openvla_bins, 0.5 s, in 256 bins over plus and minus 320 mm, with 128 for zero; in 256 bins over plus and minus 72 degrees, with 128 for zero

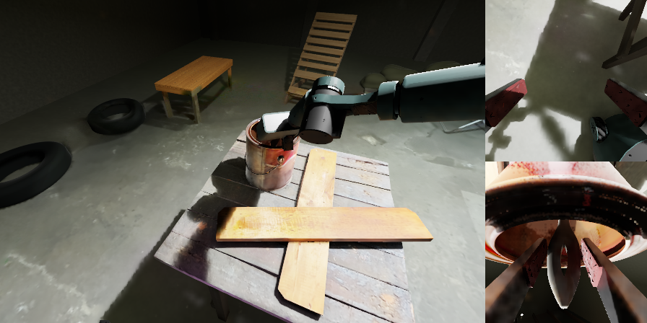R 101 -72 621, -15 17 97, -97 14 -17, 35. L -416 554 666, -1 37 93, 100 3 0, 86. Base. Camera 553, 0 -74 -67

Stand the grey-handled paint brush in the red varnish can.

128 128 128 128 128 128 164 128 128 128 128 128 128 255 128 128 128
